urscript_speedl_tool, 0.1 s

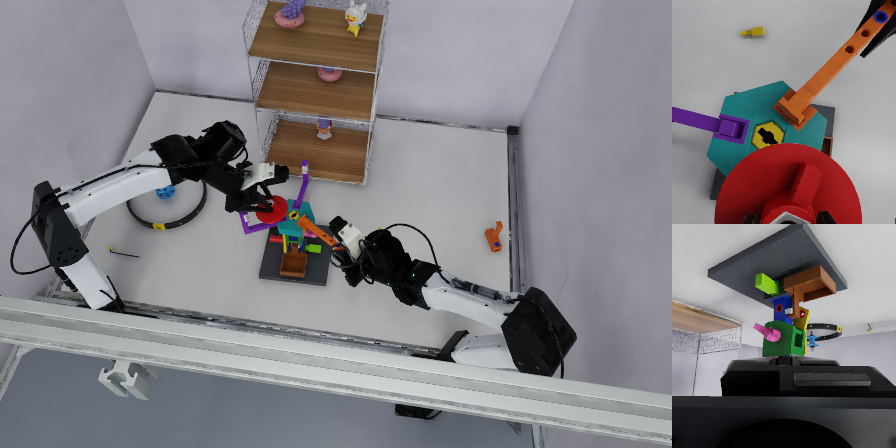R 9 1039 589, -66 50 57, -66 -1 -75, 11. L -143 955 662, 64 77 2, 3 0 -100, 26. Camera 1202, 1 84 54, 100 -1 0

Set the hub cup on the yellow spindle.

speedl(in_tool([0.027, -0.002, 0.009, 0.00, 0.00, 0.00]), a=5) # right
rq_move(255) # right
speedl(in_tool([0.000, 0.000, 0.000, 0.00, 0.00, 0.00]), a=5) # left
rq_move(255) # left
